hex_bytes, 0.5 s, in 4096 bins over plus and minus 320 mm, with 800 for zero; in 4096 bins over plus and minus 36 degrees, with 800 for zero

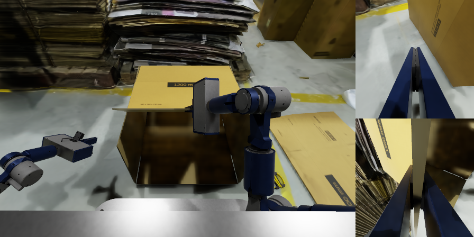R 43 445 433, -30 72 62, 0 65 -76, 4. L -379 644 430, 28 68 68, 92 1 -38, 0. Base. Camera 924, 0 75 66, 100 0 0

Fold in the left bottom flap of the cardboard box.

82C8027F2801802800FFF841B398496FF7A78CEFFF800800800
